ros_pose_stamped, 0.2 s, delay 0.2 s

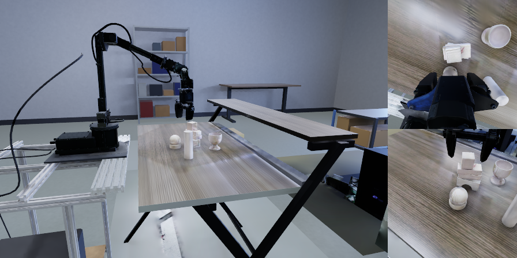R 286 -9 121, 1 0 -100, 43 -90 1, 56. Camera 111 -864 283, 24 94 -24, 97 -24 0
pose: {position: {x: 0.2860, y: -0.0090, z: 0.1214}, orientation: {x: 0.976, y: 0.219, z: 0.006, w: 0.002}}
gripper: {position: 0.0557}

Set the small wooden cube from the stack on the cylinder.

pose: {position: {x: 0.3121, y: 0.0010, z: 0.1238}, orientation: {x: 0.964, y: 0.265, z: 0.002, w: 0.003}}
gripper: {position: 0.0556}
